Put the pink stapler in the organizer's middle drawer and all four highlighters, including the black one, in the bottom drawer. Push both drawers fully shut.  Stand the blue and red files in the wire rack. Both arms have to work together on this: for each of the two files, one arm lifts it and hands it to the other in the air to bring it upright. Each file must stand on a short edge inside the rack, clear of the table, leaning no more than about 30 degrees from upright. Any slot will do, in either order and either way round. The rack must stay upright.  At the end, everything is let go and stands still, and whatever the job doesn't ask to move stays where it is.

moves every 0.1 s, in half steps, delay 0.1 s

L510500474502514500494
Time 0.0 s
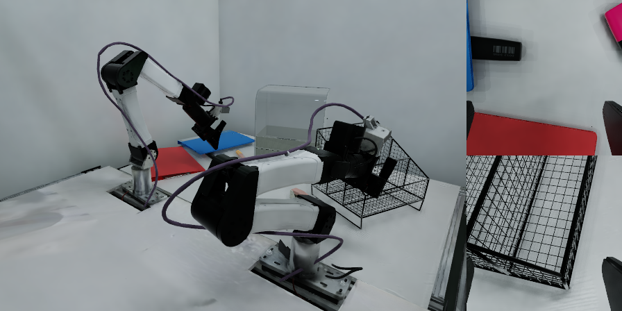C521 R587588436570526567565516426090 L479604552551575541554509416091

L523498446506530501493
L543498397510554502489
L561488362516576502493
L577482341520592501489
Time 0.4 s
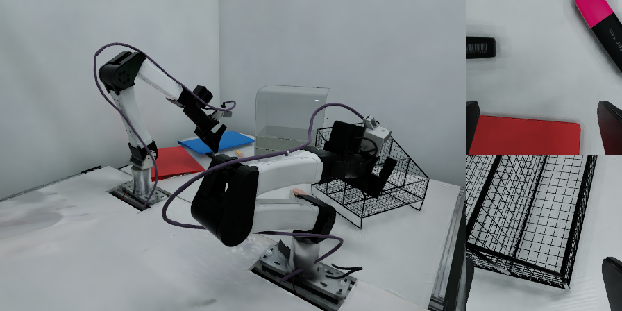C521 R587588436570526567565516426090 L482606543555576535542511410081

L585484333520600503493
L594490335517602508488
L599496341516600512493
L616496355511596515488
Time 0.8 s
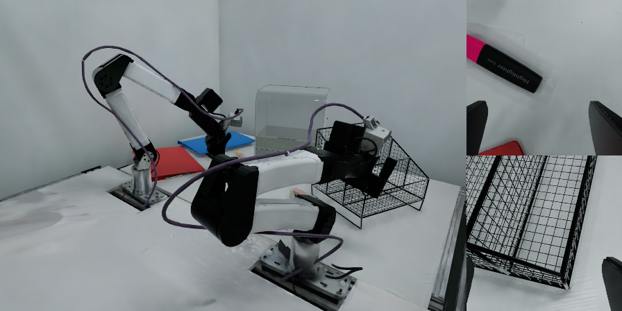C521 R587588436570526567565516426090 L496606513563577507487519403066

L639484371509590512493
L662480386506584508493
L669484392503580507500
L668494400499576504500
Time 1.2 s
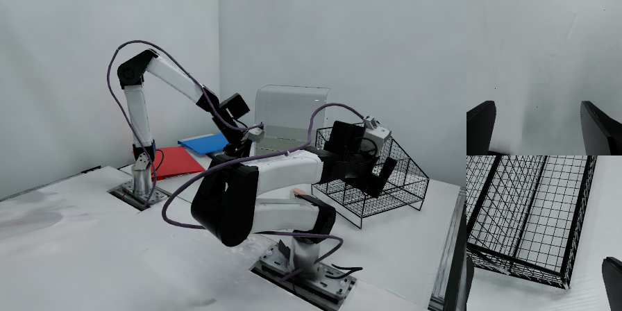C521 R587588436570526567565516426090 L518607494554583485447519418057

L664500407495574505500
L642500421490568500500
L623498430488562499500
L583494446486548497500
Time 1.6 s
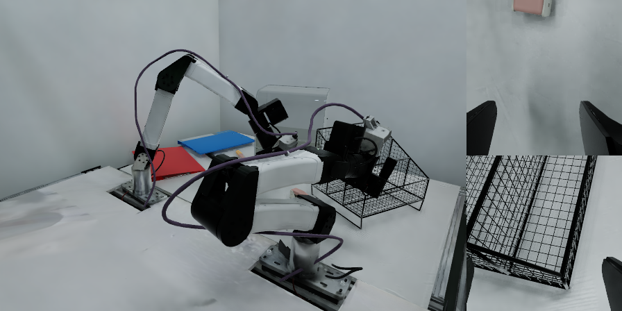C521 R587588436570526567565516426090 L540610485546584471426517435057

L556490456488538497500
L525488463488528497500
L516486469490522498500
L510484474493516496500
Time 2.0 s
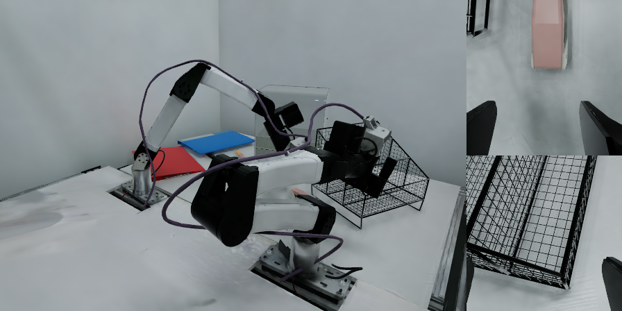C521 R587588436570526567565516426090 L549611481541583462418515445057

L509484478493512496500
L509484480493510496500
L509484480493510496500
L511484480493510496500
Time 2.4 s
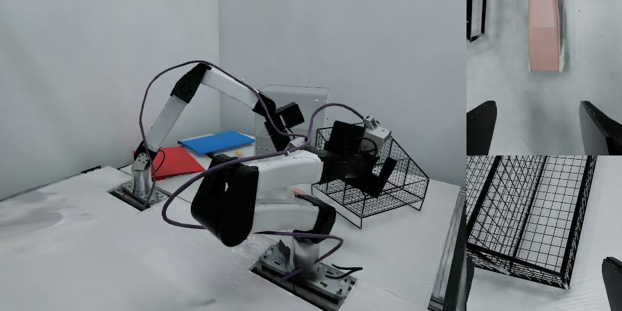C521 R587588436570526567565516426090 L549611481540583461417514447057

L511484480493510496500
L511484480493508496500
L510484482495508495500
L510484482495508495500
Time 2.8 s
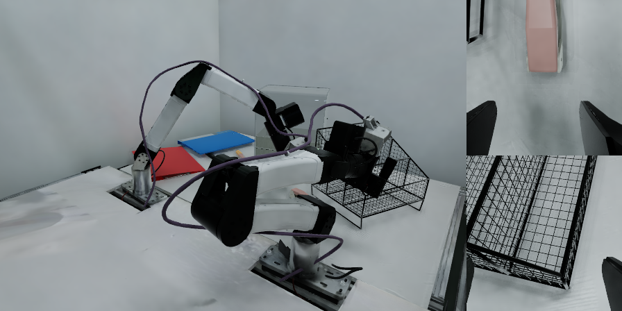C521 R587588436570526567565516426090 L549611480539583460416514447057

L510484482495508495500
L510484482495508495500
L510484482495508495500
L512484484495508495500
L509486488495506497500
L506492493
hold
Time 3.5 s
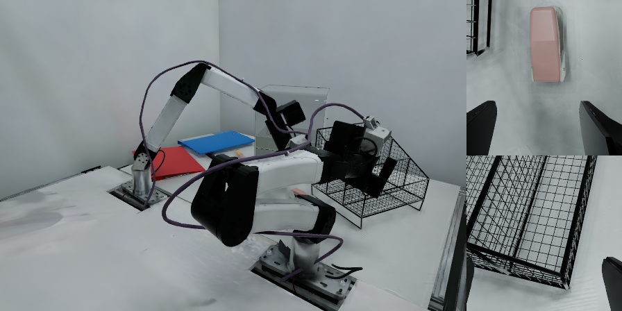C521 R587588436570526567565516426090 L550608478540581457415516450057

L499504498
L498504500
hold
hold
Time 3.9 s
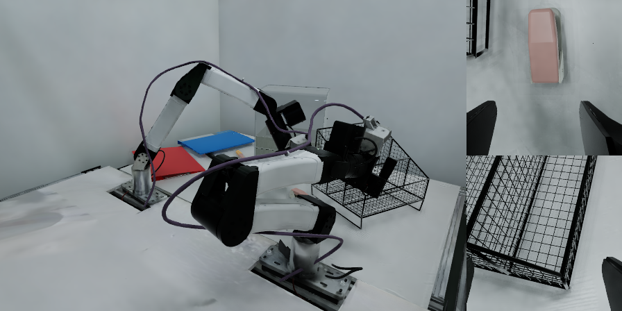C521 R587588436570526567565516426090 L550609478540581457415515450057

hold
L503506497
L508508494
L510510492500498500500
L511512490
L511510488500496500500
L514508491
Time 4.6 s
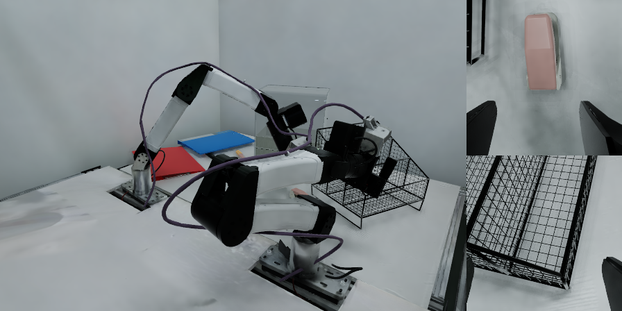C521 R587588436570526567565516426090 L550611477538581456414514451057

L518508492500492498500
L522508493500490498500
L522506495501490496500
L524506495501490496500
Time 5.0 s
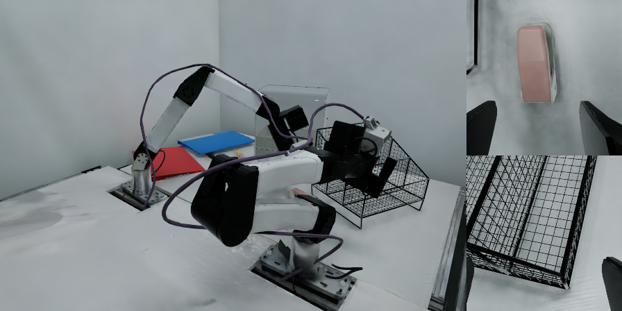C521 R587588436570526567565516426090 L551612474537581456414513451057

L523506499501490496500
L523506499503488497500
L523508499503488497500
L521510499503488497500
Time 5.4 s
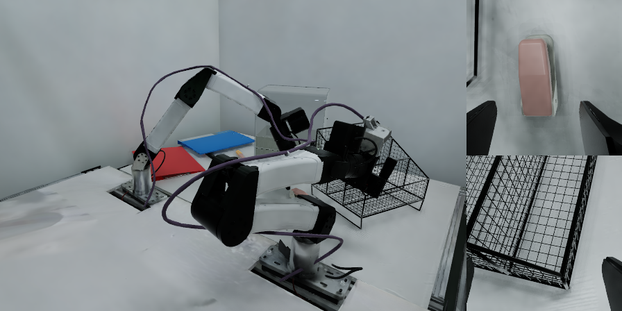C521 R587588436570526567565516426090 L553614473538581455414513450057

L520508501503490497500
L519510505503490497500
L519512508503490497500
L516512510503490497500
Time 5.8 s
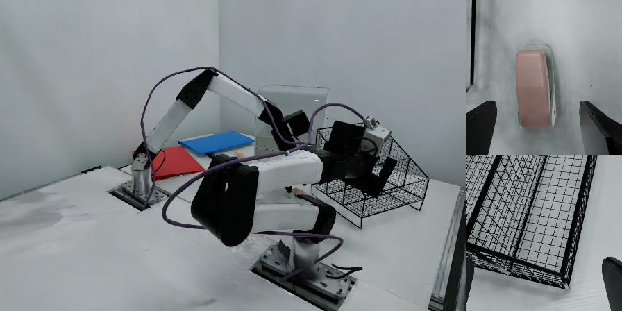C521 R587588436570526567565516426090 L553616471538581455415512449057

L514514510503490497500
L512516509505490497500
L510520509505492497500
L506526510504492499500
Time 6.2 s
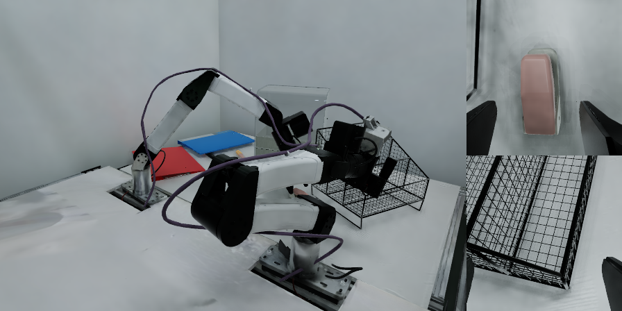C521 R587588436570526567565516426090 L555616471540580456415514449057

L502530509504492501500
L500532508504492501500
L496536509503492503500
L494540509503492503500
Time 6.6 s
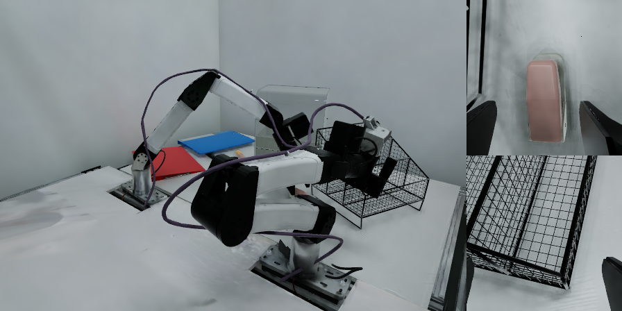C521 R587588436570526567565516426090 L556617471541580456415515449057

L491540510503492505500
L491542510503492505500
L491542510503492505500
L492540508503492503500
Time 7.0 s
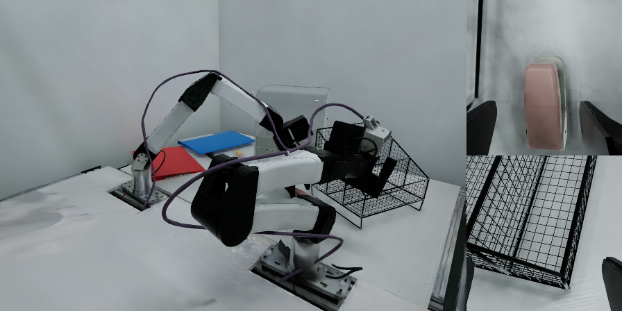C521 R587588436570526567565516426090 L557620471541580456415515449057

L491542510503492505500
L491542510503492505500
L491540510503492505500
L491540510503492503500
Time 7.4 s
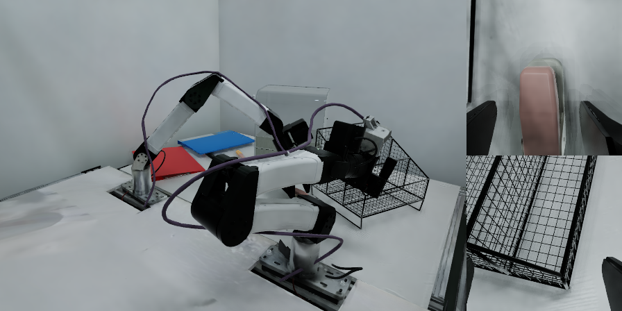C521 R587588436570526567565516426090 L557623471541580456415515449057

L489540510503492503500
L489538510503492503500
L489542510503492505500
L500500500500500500500
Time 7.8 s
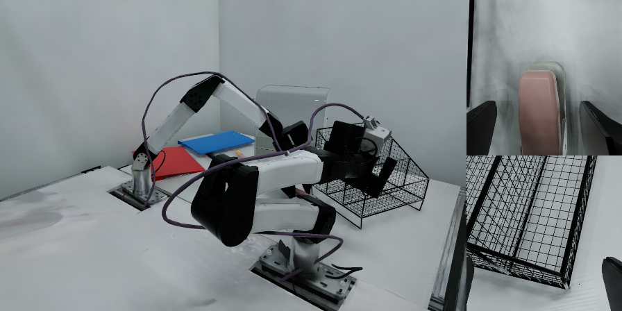C521 R587588436570526567565516426090 L557624471542579456416516449057

L500500500
hold
hold
hold
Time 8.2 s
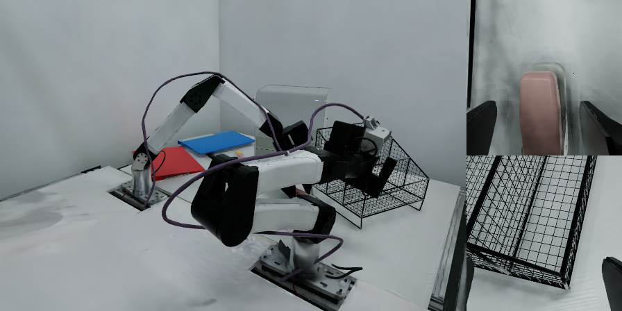C521 R587588436570526567565516426090 L557624471542579456416516449057

hold
L502502500500500498460
L500502500500500498460
L500502500500500498465
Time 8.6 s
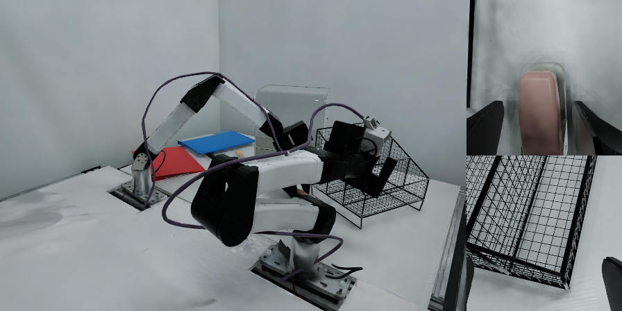C521 R587588436570526567565516426090 L557624471542579456416516449037

L500502502500500500485
L500502502500500500485
L500502500500500500485
hold
L500500502
R498498500 L498488500
R496496501 L494476499
R476486505496494501500 L478448507500494500490
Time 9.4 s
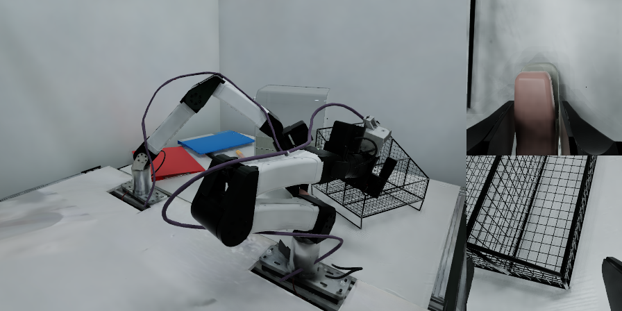C521 R587588436570526567565516426090 L557624471542579455416516449028

R459476509493488503500 L463422516501490502490
R422464525492474508500 L428394545501478504490
R395456535491466512500 L398370575503464507490
R375474561491458520495 L371364601505450505490
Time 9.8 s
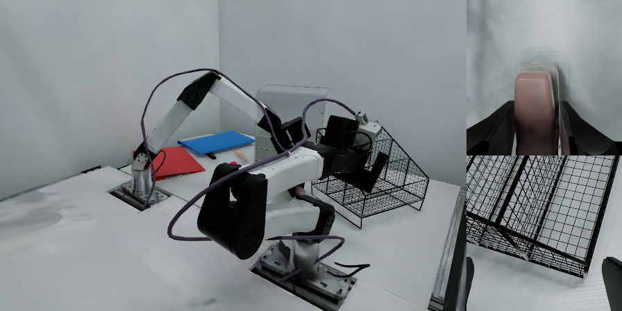C521 R579585440561530573573515433090 L552619472540581456416513448028

R369496576490458526495 L362370622505440505490
R385518596489468522494 L355390628507436506490
R397522613488476516500 L349406625505434505490
R416506638502486499500 L351420619505436505490
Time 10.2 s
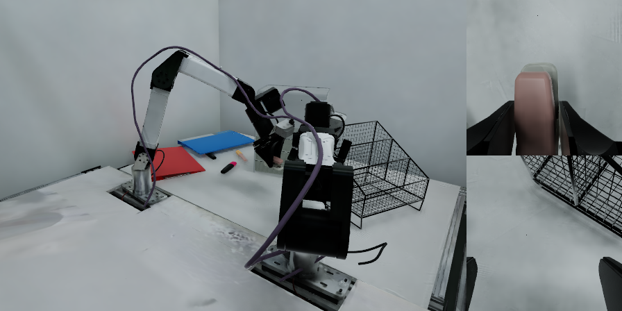C521 R556587452531544585589519458085 L534598487549581467430513430028

R431478662520492486500 L354428613503438503490
R449460681537498476500 L374440600504444501490
R458448694546500472500 L391456587502450500490
R476440688552500471500 L417476563501462502490
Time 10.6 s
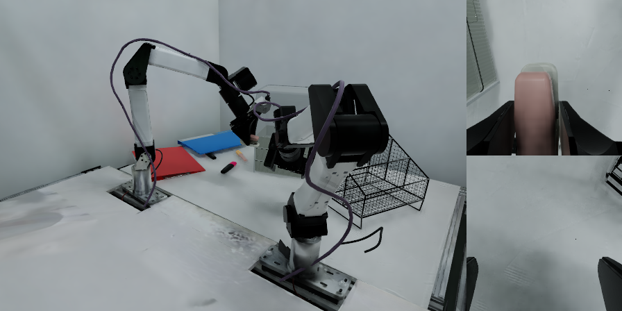C521 R542599472523552582594509468085 L516585504557580482451516414028

R490434681554500472500 L436492544501470504490
R507432645549502475500 L457504527501478504490
R514434616542504477500 L467508517501484504490
R517434578535504484500 L474506514501486502490
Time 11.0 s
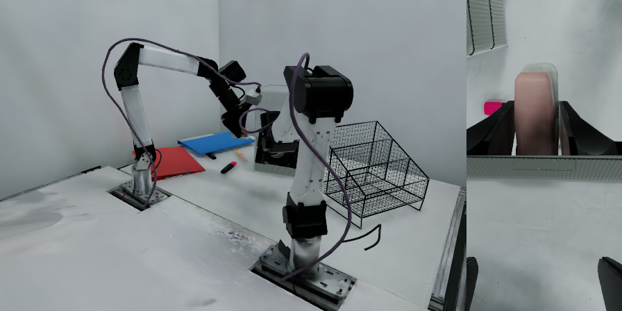C521 R538600496526537589596500472085 L509582509558580488460515409028

R516438553527504488500 L478504513502486500490
R515448532520504492500 L480504514502488500490
R515458522515506495500 L481504512502488500490
R514466518511506496500 L480502514502488500490
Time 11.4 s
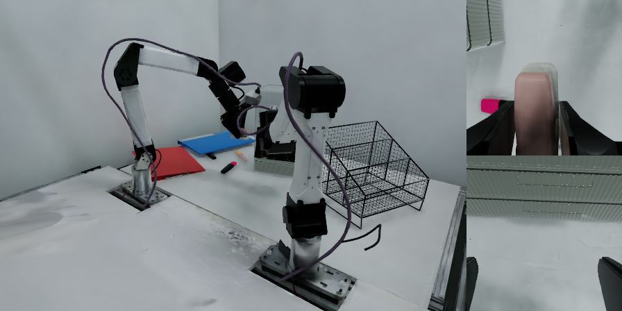C521 R539596501527529592596499472085 L509582509558581488461514409028

R515472516509506496500 L481502512502488500490
R513472513509506496500 L481502512502488500490
R513474513509504496500 L483502512502488499490
R513474513509504498500 L483502512502490499490
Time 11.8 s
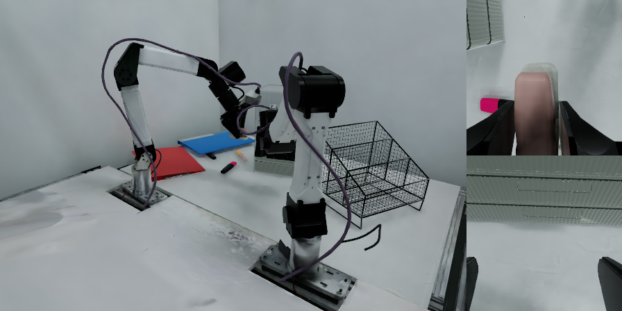C521 R539596501527528592596499472085 L508582509558581488461514409028

R513474513509504498500 L483502512502490499490
R512476511509504498500 L483502512504490499490
R511476513509504498500 L483500512504490499490
R511476513509504498500 L483500510502490499490
R512476511507504497500 L483500510502490499490
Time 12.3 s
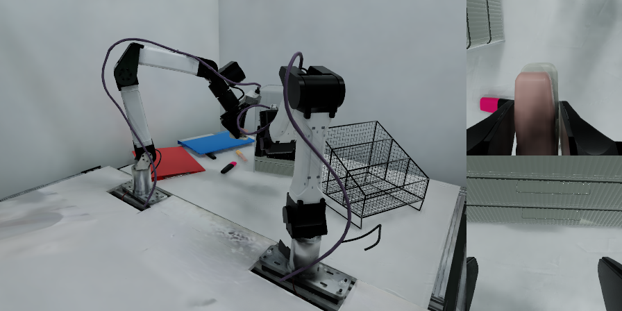C521 R539596501527528592596499472085 L508582510557581488461514409028

R512476511507504497500 L483500510504490499490
R512476511507504497500 L483500510504490499490
R512476511507504497500 L483500510502490499490
R512476511507504497500 L483500510502490499490
R512476511507504497500 L483500510502490499490
R510478511507504497500 L483500510502490499490
R509484506506504499500 L483500510502490499490
R503490503 L487500511504490499490
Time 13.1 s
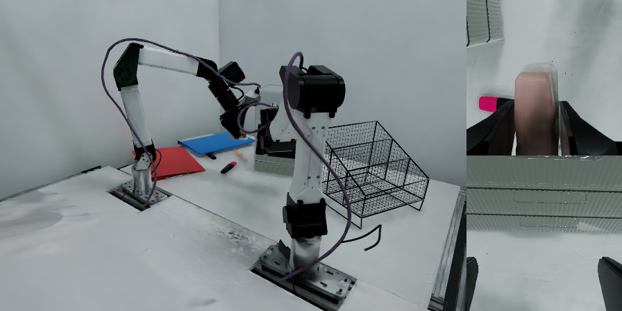C521 R540594502529526592596499471085 L507583510557581488462514409028

R501494502 L493498511504492499490
R501494502 L500500508
R501496502 L503502505
R501496502 L503502505
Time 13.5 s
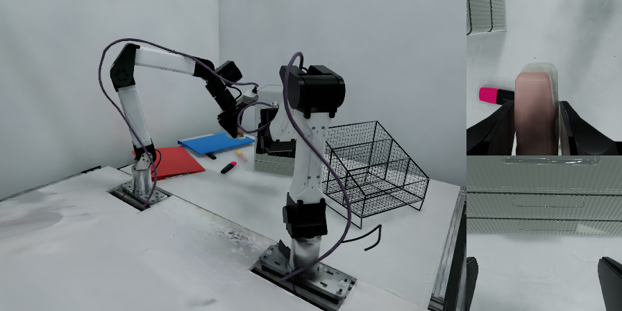C521 R540593502529525592595499470085 L506582511558581491465515408028

R501496502 L503502503
R502496500 L503502503
R510518517 L503502503
R519538531502502500500 L503502503
R525554543500504500500 L503502503
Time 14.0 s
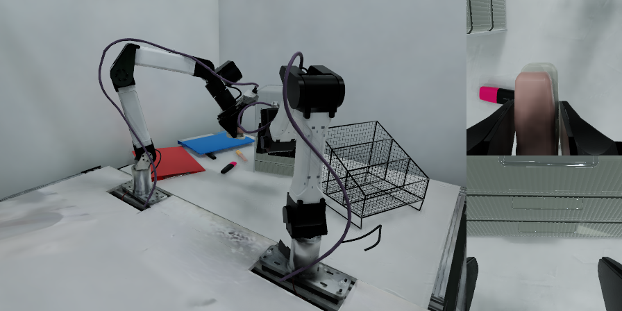C521 R541594503530525592595499469085 L506582511558581491465515407028

R522554546 L503502503
R513526548 L503502503
R507502547510496502500 L503502503
R502488544510494502500 L504500501
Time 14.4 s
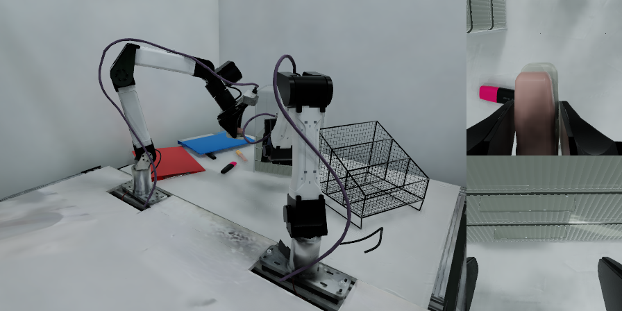C521 R546604509534528590594497465085 L506582511558581492465515407028

R500488537508494502500 L504500501
R499492531504494501500 L504500501
R500496527 L504500501
R499498522 L504500501
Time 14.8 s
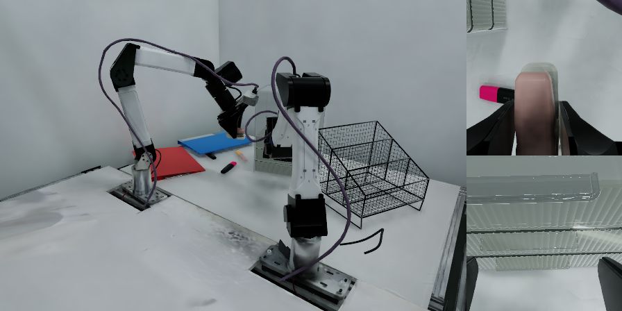C521 R548602515534524591594499465085 L506582511558581492466515407028

R497500520498494501500 L504500501
R495504511496494501500 L504500501
R494508507496494501500
R494514501494494501500
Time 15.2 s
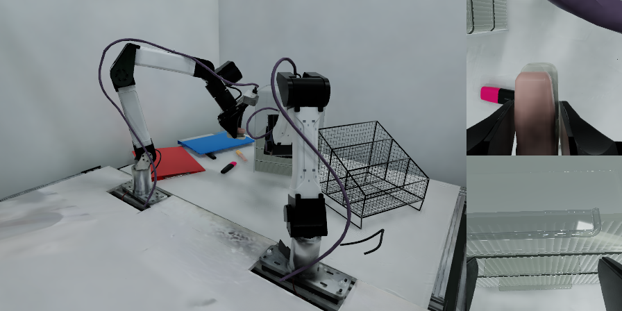C521 R549600518534522591594500465084 L506582511558581492466516407028

R494514501494494501500
R494514501494496501500
R494514501494496501500
R494514501494496501500
R494514501494496501500
R494514501494496501500
R494514501494496501500
R494514501496496501500
R494514501494494501500
R494514501496496501500
R494512501496496501500
R496512499
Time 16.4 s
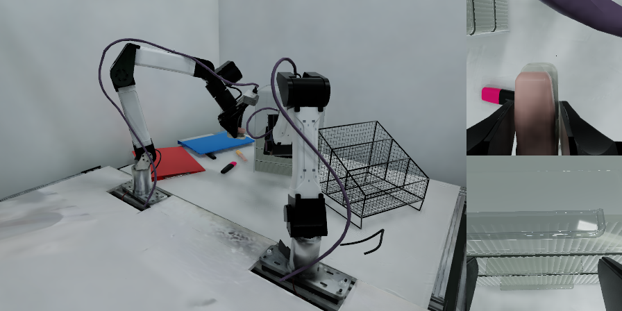C521 R548600518533523592594499466084 L506582511558581492466516407027

R496508499
R496508499
R496508499
R496506499
R496506499
R496508499
R496508499
R496508499
R496508499
R498506500
R496506499
R499506498
R499504498
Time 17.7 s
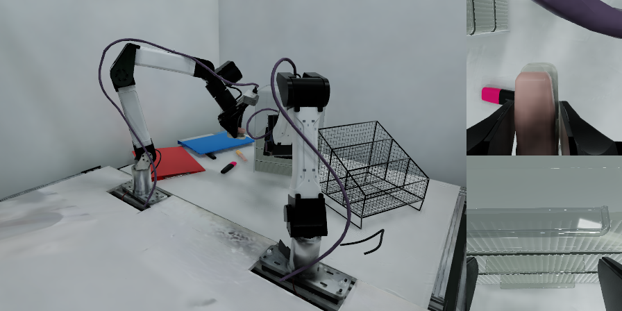C521 R548601518533524592594499467084 L506582511558581492466516407027

R499504498
R499504498
R499504498
R499504498498498500471
R499504498498498500471
R498502500498500500478
R500502498498500500490
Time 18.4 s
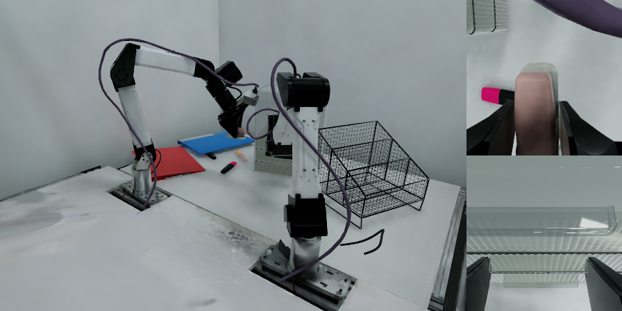C521 R548601518531524592595500468066 L506582511558581492466516407027

R499502496498500500490
R497502493498500500490
R493502478
R486504464
R477504439
R471506413
R468506400
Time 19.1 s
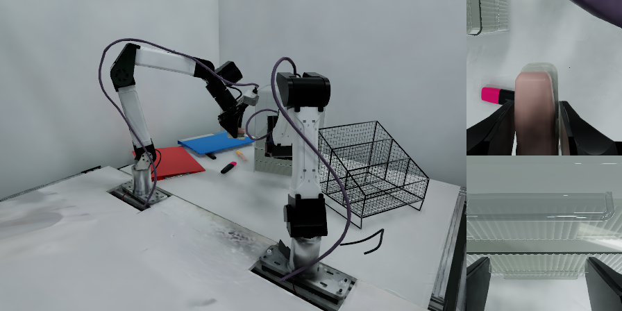C521 R547601515531524592595500468066 L506582511558581492466516407027

R467506398
R473506414
R478506427
R485506449
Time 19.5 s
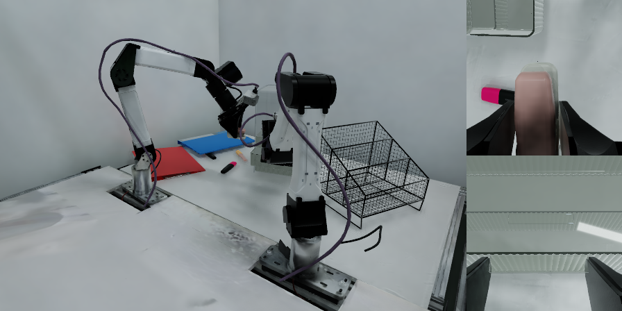C521 R542601503531524592595500468066 L506582511558581492466516407027

R492506463
R496506474
R497506477
R497506479
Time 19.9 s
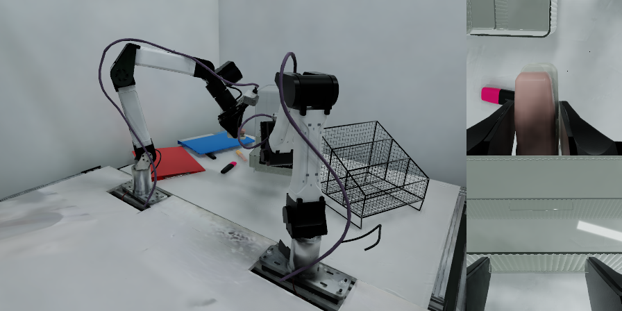C521 R541601500531524592595500468066 L506582511558581492466516407027

R497506479
R497506479
R497506479
R497506479
R498506481
R501506488
R502504492
